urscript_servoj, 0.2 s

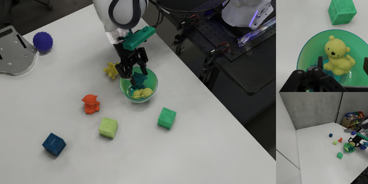R joints -45 43 30 -124 27 143 29, 499 -9 109, -3 63 -78, 95 25 17, 67. Camera 858 491 1042, -29 -42 -86, -82 58 0
servoj([-0.7862, 0.7431, 0.5169, -2.1574, 0.4683, 2.4936, 0.5067])
rq_move(59)

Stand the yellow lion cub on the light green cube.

servoj([-0.7486, 0.8018, 0.5156, -2.1597, 0.4827, 2.5694, 0.5069])
rq_move(57)
